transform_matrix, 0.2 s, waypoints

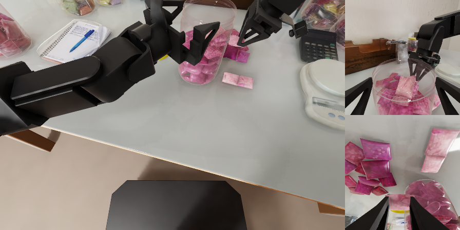R 605 -168 89, 11 32 -94, -95 30 -1, 28. L 543 -24 183, 65 -76 10, -76 -65 0, 97. Base. Camera 216 24 357, 49 0 -87, 0 -100 1
right matrix: -0.278 -0.955 0.106 0.605 -0.899 0.298 0.321 -0.168 -0.338 -0.006 -0.941 0.089; gripper: 0.028
left matrix: -0.068 -0.759 0.647 0.543 0.075 -0.651 -0.756 -0.024 0.995 -0.002 0.101 0.183; gripper: 0.097
base: 0.000 0.000 0.000

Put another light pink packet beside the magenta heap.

right matrix: -0.287 -0.952 0.108 0.603 -0.894 0.306 0.326 -0.165 -0.344 -0.003 -0.939 0.051; gripper: 0.024
left matrix: -0.065 -0.762 0.644 0.543 0.077 -0.648 -0.758 -0.024 0.995 0.001 0.101 0.183; gripper: 0.095
